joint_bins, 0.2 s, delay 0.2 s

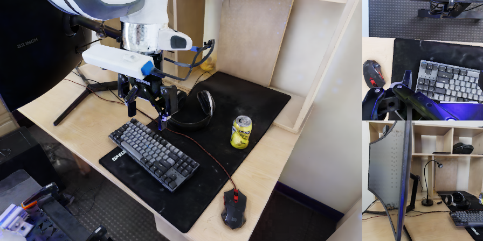R joints -7 -15 -13 -135 -11 110 -17, 381 -174 292, -21 -6 -98, -3 100 -5, 88. Camera 113 -472 638, 61 45 -66, 58 -81 -2

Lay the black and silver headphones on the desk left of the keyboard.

131 166 130 161 140 141 145 255
